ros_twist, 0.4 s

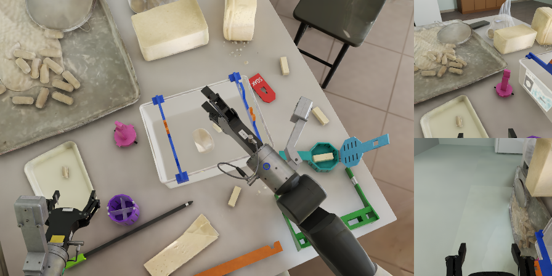R 488 -100 231, 93 36 4, 5 -1 -100, 69. L 438 222 116, 76 -34 -55, -40 -92 1, 70. Camera 181 27 968, 30 -12 -94, -38 -93 0

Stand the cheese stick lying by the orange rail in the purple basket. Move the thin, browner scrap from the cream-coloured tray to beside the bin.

right_twist: {linear: {x: 0.000, y: 0.000, z: 0.000}, angular: {x: 0.00, y: 0.00, z: 0.00}}
right_gripper: {position: 0.070}
left_twist: {linear: {x: 0.106, y: 0.053, z: -0.074}, angular: {x: 0.07, y: 0.18, z: 0.33}}
left_gripper: {position: 0.070}
